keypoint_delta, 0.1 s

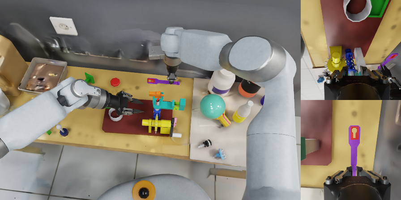R 95 916 569, 5 100 6, 4 -6 100, 12. L -37 866 417, 73 67 15, -6 -16 99, 32. Camera 991, 0 89 46, 100 0 0

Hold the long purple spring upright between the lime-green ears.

R507450475473498508474500485 L486467479514498477512483466
